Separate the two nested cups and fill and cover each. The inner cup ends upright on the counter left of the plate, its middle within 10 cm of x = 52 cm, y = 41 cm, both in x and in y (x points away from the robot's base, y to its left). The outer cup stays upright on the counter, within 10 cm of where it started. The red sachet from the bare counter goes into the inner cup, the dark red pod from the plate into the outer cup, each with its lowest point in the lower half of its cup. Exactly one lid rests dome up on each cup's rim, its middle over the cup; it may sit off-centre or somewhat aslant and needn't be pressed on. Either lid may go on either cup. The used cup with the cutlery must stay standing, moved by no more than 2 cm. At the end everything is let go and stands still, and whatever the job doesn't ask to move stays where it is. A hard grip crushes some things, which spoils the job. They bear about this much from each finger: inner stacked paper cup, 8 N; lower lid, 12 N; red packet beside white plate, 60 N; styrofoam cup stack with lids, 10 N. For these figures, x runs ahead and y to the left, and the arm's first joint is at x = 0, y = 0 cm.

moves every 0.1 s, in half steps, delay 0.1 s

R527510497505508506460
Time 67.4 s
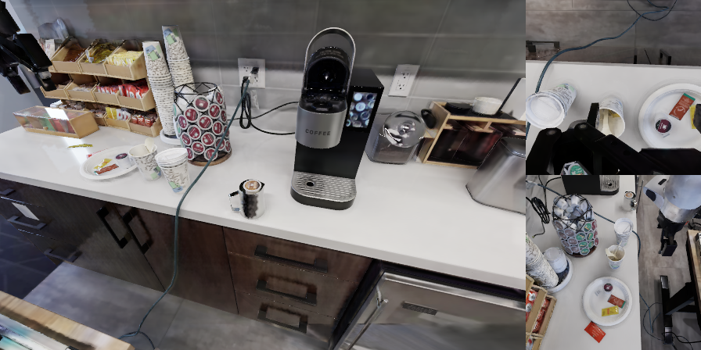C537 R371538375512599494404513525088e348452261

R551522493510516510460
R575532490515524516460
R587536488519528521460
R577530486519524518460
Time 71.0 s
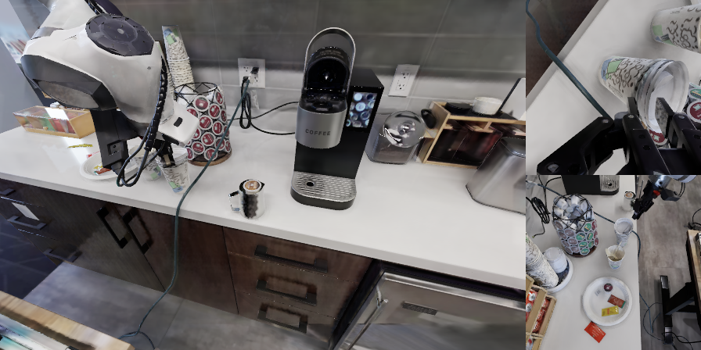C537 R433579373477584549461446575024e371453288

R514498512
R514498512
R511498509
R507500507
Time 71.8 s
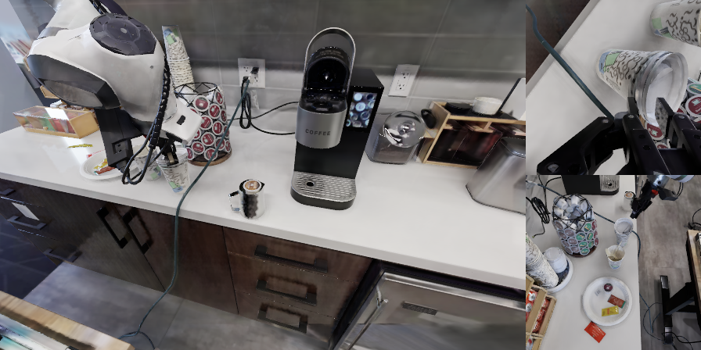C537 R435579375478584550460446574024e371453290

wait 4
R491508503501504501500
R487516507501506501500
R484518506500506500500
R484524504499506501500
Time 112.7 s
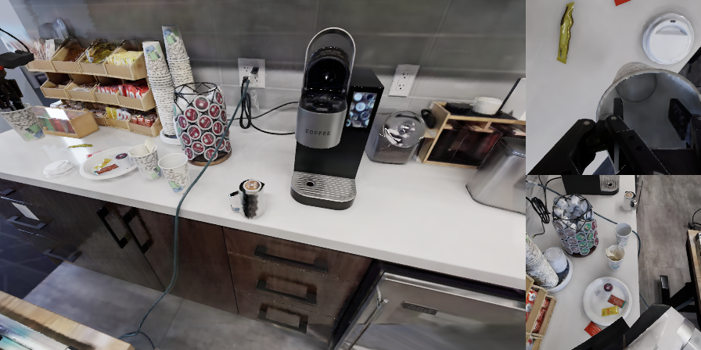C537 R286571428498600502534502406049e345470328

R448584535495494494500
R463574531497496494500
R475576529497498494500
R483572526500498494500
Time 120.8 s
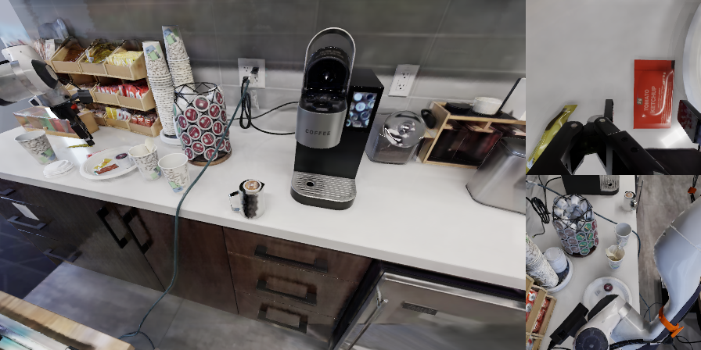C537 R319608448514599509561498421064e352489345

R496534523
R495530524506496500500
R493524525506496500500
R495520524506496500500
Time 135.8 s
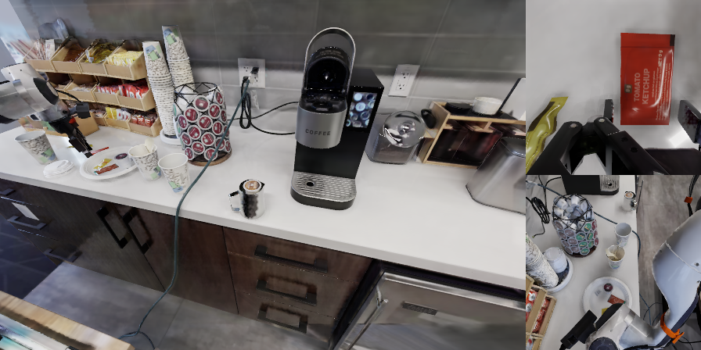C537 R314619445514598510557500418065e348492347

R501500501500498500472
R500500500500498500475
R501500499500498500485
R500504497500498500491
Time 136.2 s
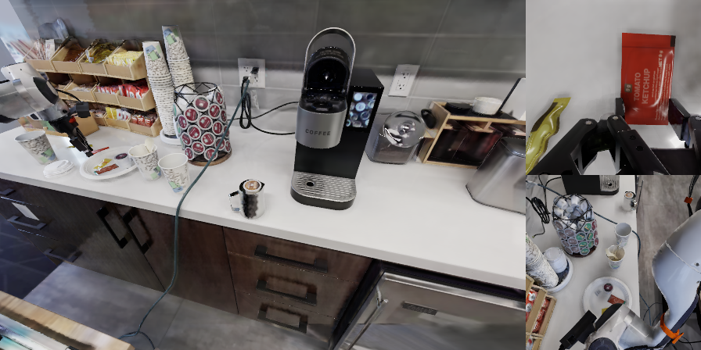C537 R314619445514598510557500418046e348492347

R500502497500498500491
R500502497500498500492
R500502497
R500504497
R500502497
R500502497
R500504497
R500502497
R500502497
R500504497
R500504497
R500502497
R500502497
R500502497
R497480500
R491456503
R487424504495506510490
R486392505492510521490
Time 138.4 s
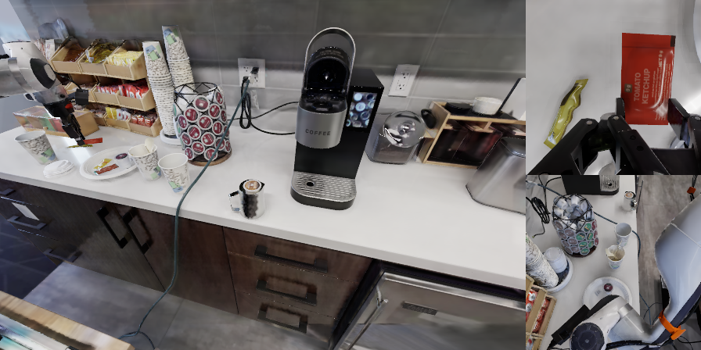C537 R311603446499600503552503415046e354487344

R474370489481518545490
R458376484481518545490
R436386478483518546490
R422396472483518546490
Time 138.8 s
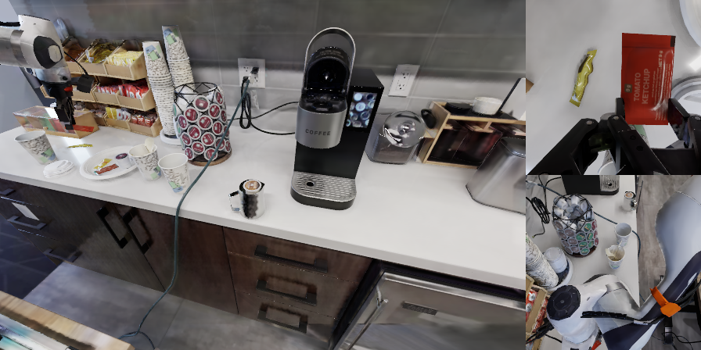C537 R308586445477597496542506409046e361483341

R416410469483518543490
R415422464483516540490
R436440469486512532490
R436446466486514532490
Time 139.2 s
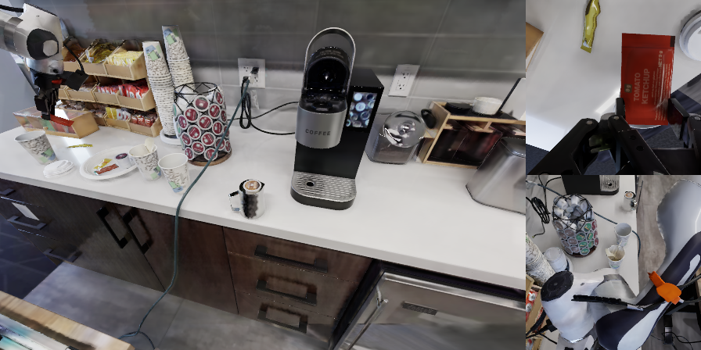C537 R294575441454588491532507405045e364482340

R433446464485516533490
R445452470488514528490
R439452472489516529490
R436452475489516529490
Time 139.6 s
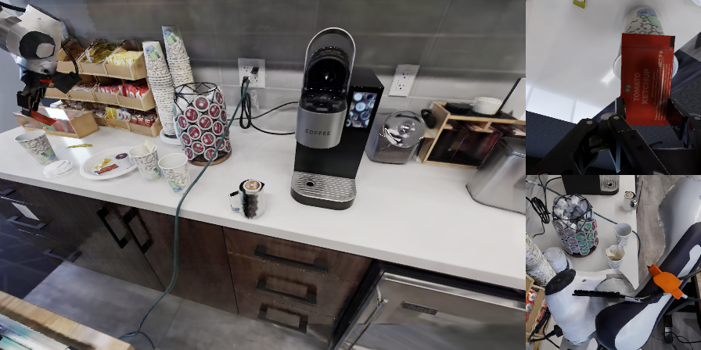C537 R285569437440579487526504403045e366481339

R443456477490516528490
R448472480491514525490
R457488483492514524490
R460498486493512522490
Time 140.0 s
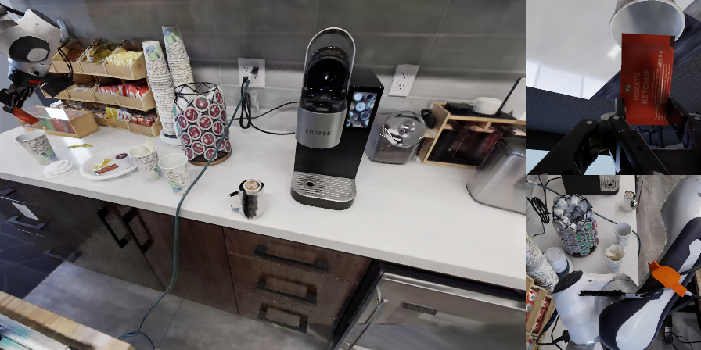C537 R276566433430570487519501402045e367481338

R469500490495510518490
R480502496497508514490
R489502500500506511490
R494500503501506510490
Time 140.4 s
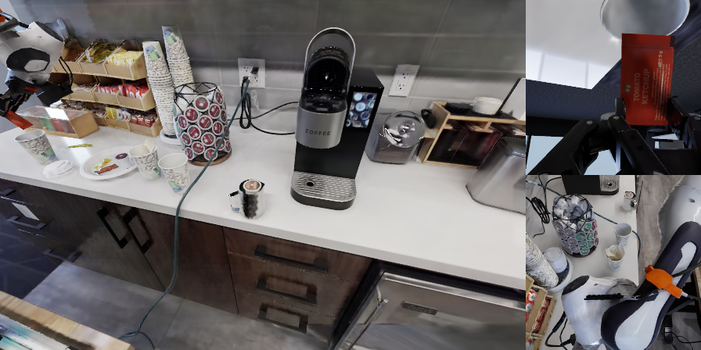C537 R272569432425565487516499401045e369483339

R496500501500504508490
R496502501500504508490
R494502503500504508490
R496498504501504507490
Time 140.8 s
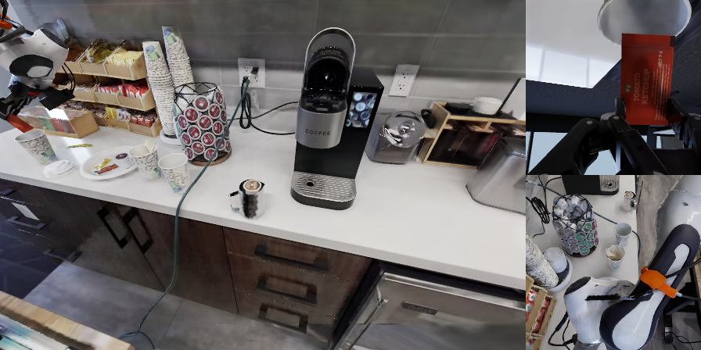C537 R272572431424564487515498401045e370484340

R496492504503504506490
R497486506503504506490
R497482503504504504490
R497482503
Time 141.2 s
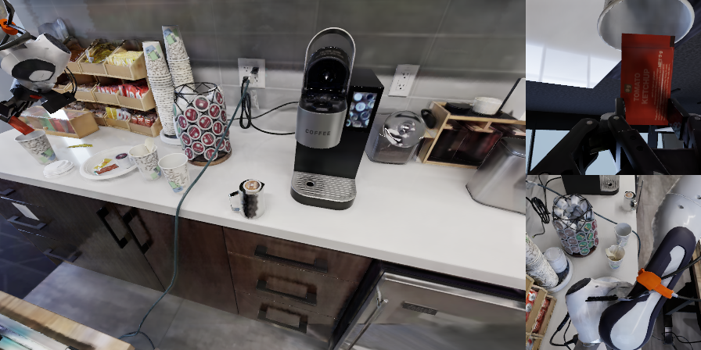C537 R272573432423563488515498401045e370485341

R499482501
R500486500
R503490500
R504494499
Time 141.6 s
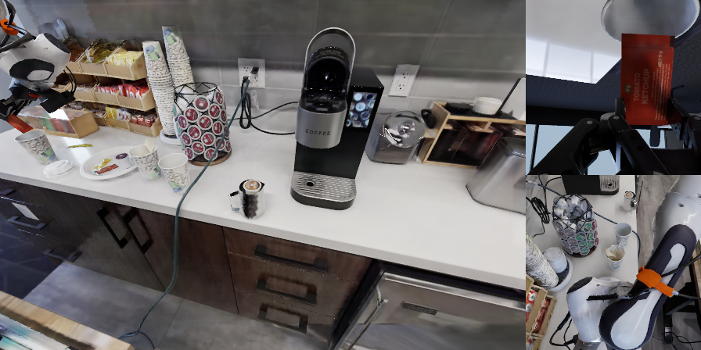C537 R271571432422561489513500401045e371485341

R503496497
R503498497
hold
hold
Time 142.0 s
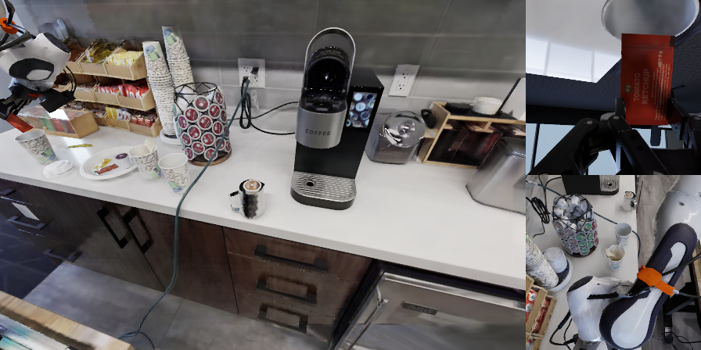C537 R272571432422561490513500401045e371484340

hold
hold
hold
hold
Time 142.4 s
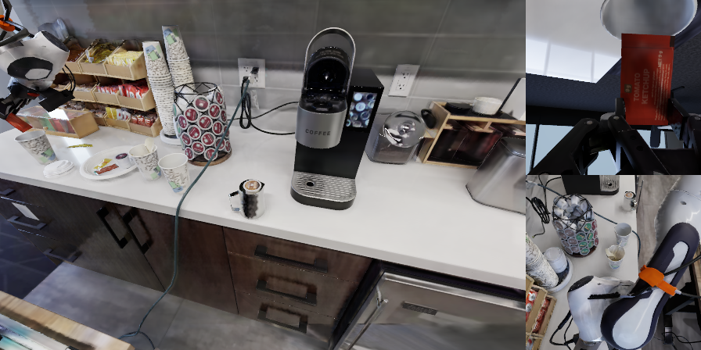C537 R272570432422562490513500401045e371484340

R504528502
R510552502
R510570502
R507576505
R498564507
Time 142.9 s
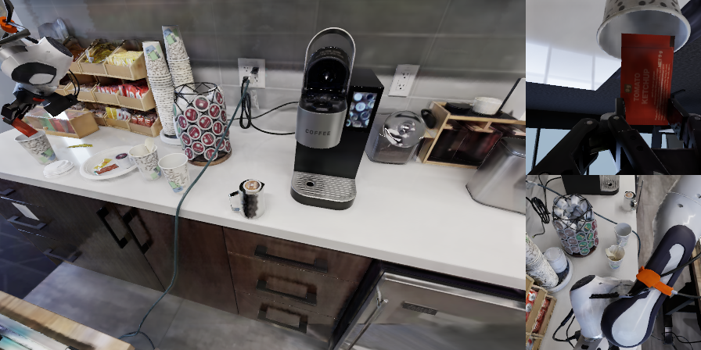C537 R274576431423563490513500401045e372485340

R493556510
R491548511
R491542511
R491536511
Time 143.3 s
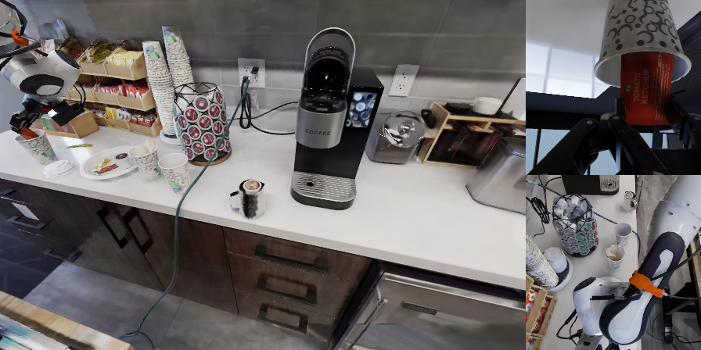C537 R276584431422562490512499401045e373488342

R488526511
R488526511
R490526512
R491530511
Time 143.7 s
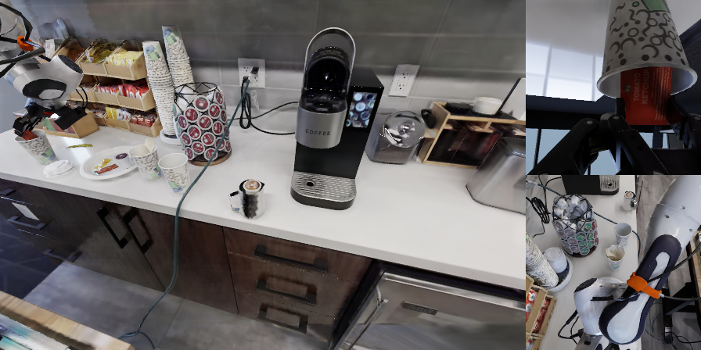C537 R276587431422562490512499401045e373490343

R491532511
R491528511
R490522512
R490518512
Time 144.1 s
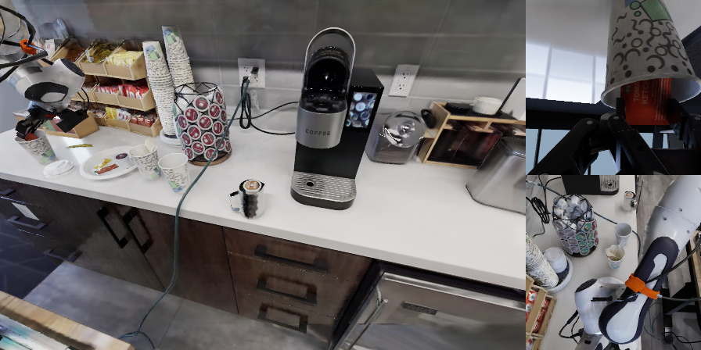C537 R277589431422562490512499401045e373491344

R488514514
R487514512
R487514512501496501514
R490512512500496500505
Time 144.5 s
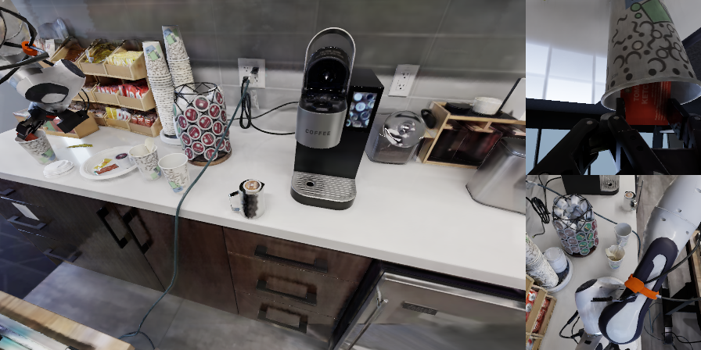C537 R276589431422562490512500401045e373492345

R492510512500498500505
R497504508
hold
hold
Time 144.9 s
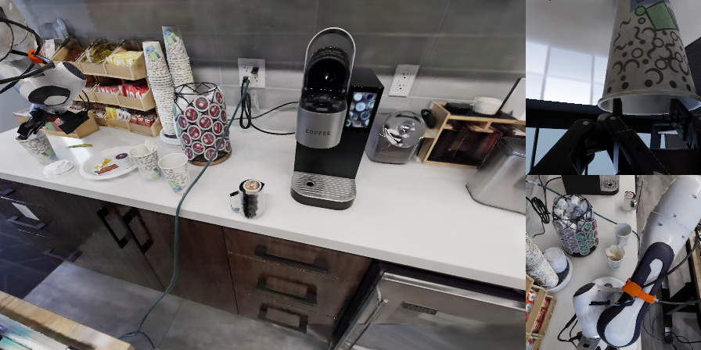C537 R275591433422562490513501401050e373494346

R502496496
R502496493
R502496493
R502496493
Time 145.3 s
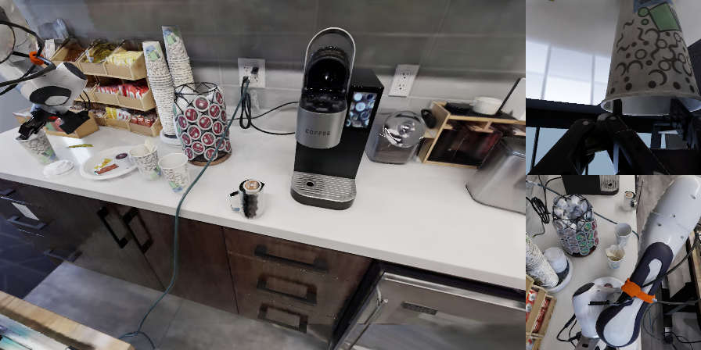C537 R275591433422562490513500401050e373494346

R502496496
R502496496
R503496497
R503496497
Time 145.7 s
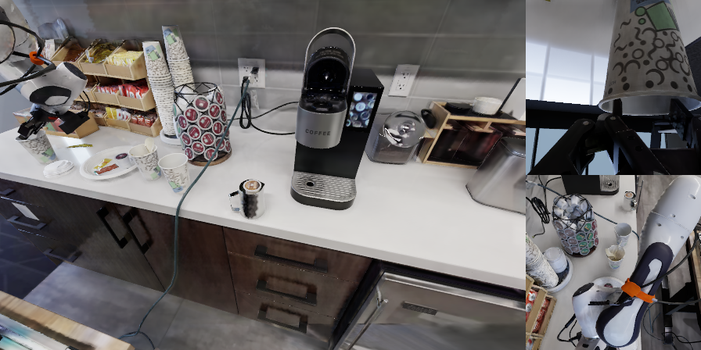C537 R275591433422562489513500401050e373494346

R503496497
R503496497
R503496497
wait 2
R502502496
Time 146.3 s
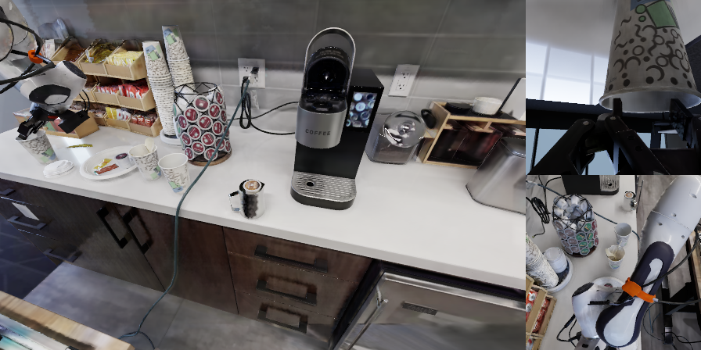C537 R275590433422562489513500401050e373494346

R502502496
R502502496
R502502496
R500502497
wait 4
R507472502502500496500
R514446503502502490500
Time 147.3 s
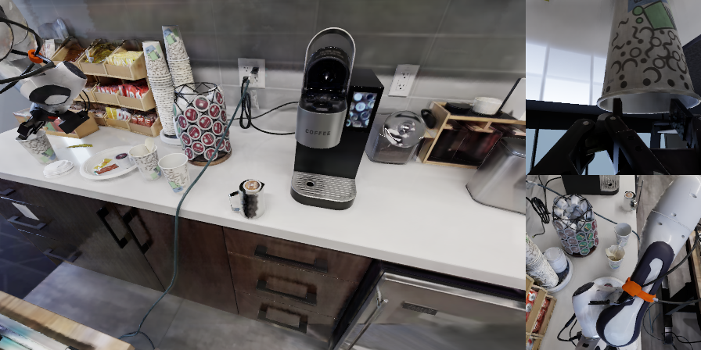C537 R275590433422562489513500401050e372492345

R537424490501504475538
R557412477502506460538
R574434456502508455535
R586464440503508451526
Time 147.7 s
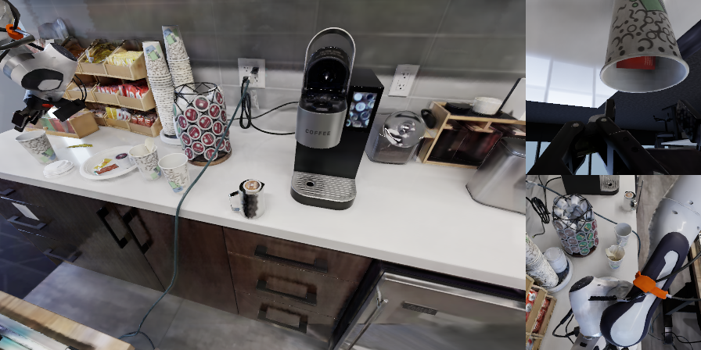C537 R280579432430571492511499401072e370483339

R583490437502508455517
R586510434502508458508
R586516437502508458500
R576516446503508462500
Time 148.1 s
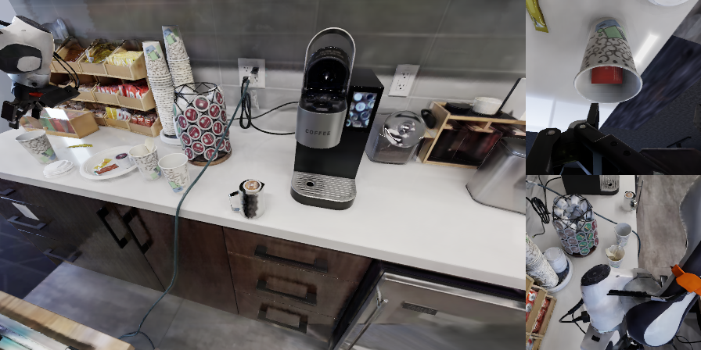C537 R292578423447585493508496400089e365470328

R567532454504508461500
R559546461509508459500
R545552469507508463500
R525566480507508463500
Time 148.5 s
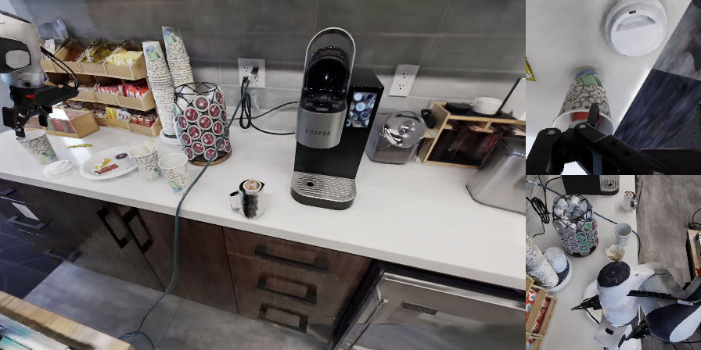C537 R303584415465594494504495400089e361465322

R512578492507508463500
R500576503508506468500
R491586508507506469500
R485590514505506470500
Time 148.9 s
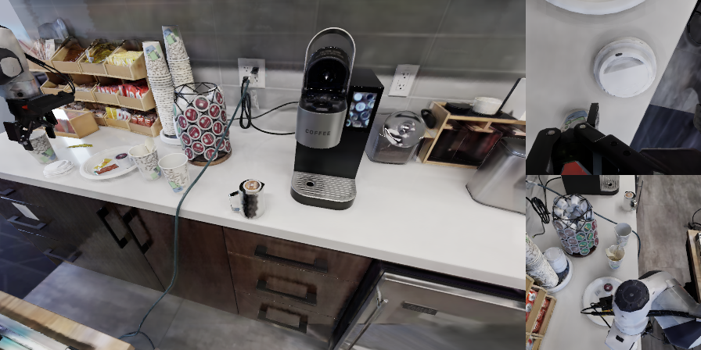C537 R307594412485599497500497400089e356465323

R484582518505506476500
R479578522505504482500
R478568526503502489500
R479560528505502493500
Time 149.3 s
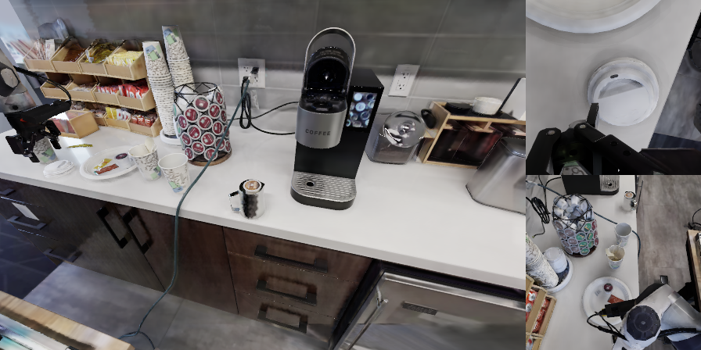C537 R308603411497600498497498400089e352468326

R478554529
R479542528504500499500
R478538526
R476534525
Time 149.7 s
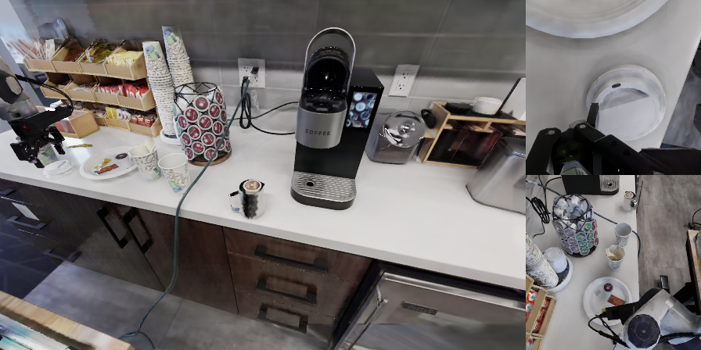C537 R308609411501600499496499400089e351471330

R476536525
R475538523
R475540523
R475538523
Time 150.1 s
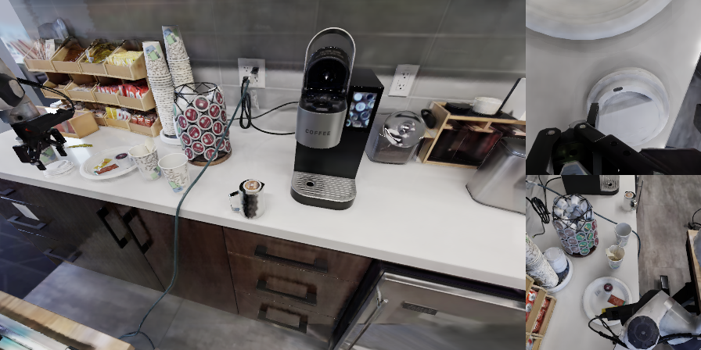C537 R308611411502600499496499400089e350472331

R475532523
R475526523
R475522523
R477520522
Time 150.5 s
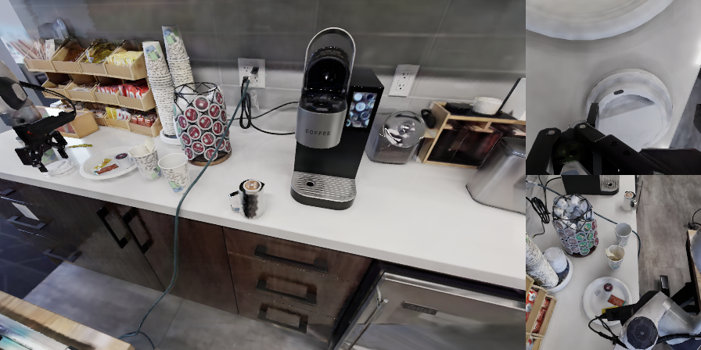C537 R308613412501600499496499400089e350473332

R479518519
R487514512
R494508508
R498502504
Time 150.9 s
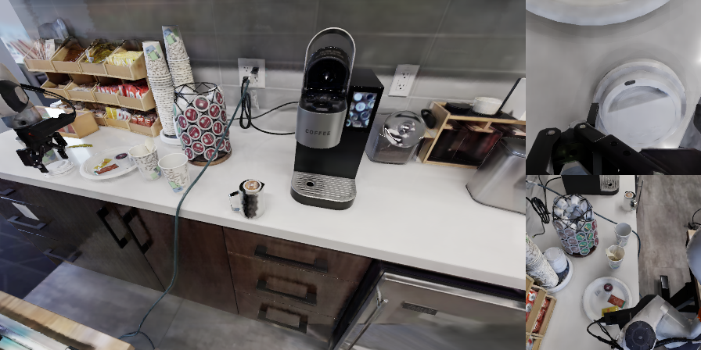C537 R305615414500600500497500400089e349475334

hold
R501496499
R502496496
R502496496
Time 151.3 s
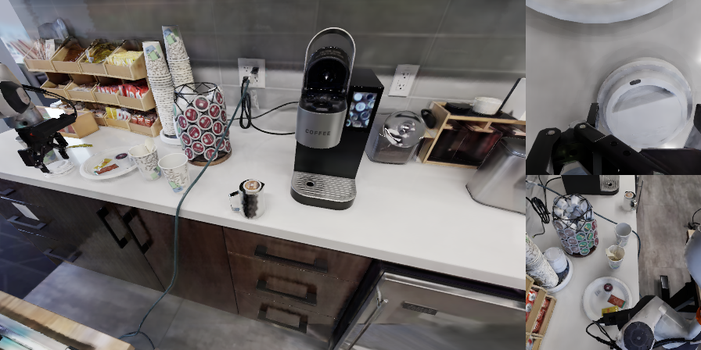C537 R305615415500600500496500400089e349476335

R502496496
R502496496
R502496496
R502496496
R502496496
R502496496
R502496496
R502496496
R503496494
R502498493
R502500493
R502500496
hold
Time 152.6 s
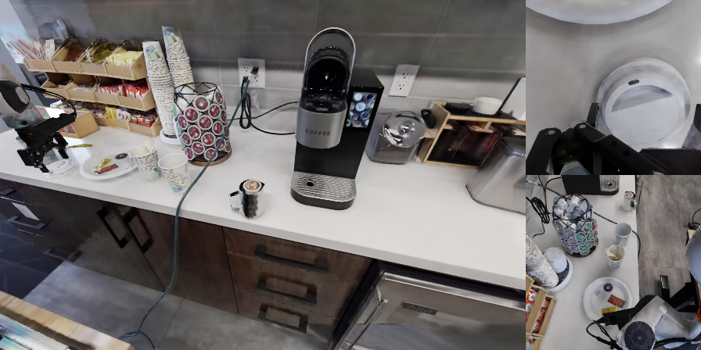C537 R305615414500600500497500400089e349476335

hold
hold
R500500500500502500486
R500500500500502500486
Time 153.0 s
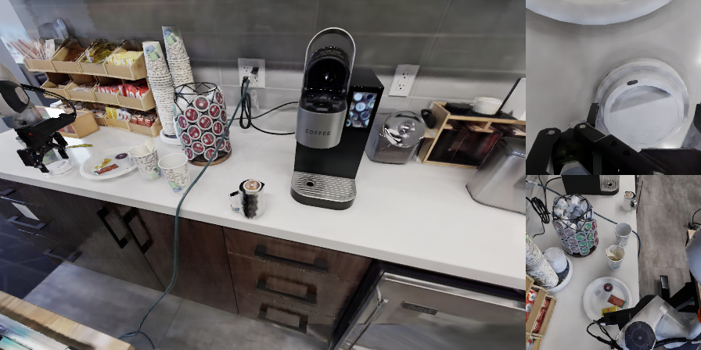C537 R305615414500600500496500400086e349475334

R500500500500500500489
hold
hold
hold
